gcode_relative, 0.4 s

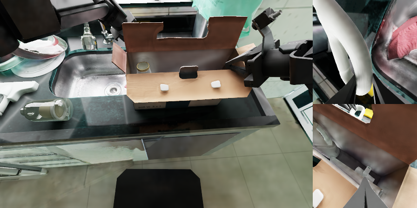R 494 -173 218, 59 48 -65, 65 -76 2, 0. L 736 107 118, 24 -50 -83, -35 75 -55, 25. Base. Camera 217 25 491, 49 0 -87, 1 -100 1

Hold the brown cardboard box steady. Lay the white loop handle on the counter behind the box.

T2 G91 G1 X0.2 Y-6.4 Z-41.7 A-0.3 B-0.5 C0.0 S0.0
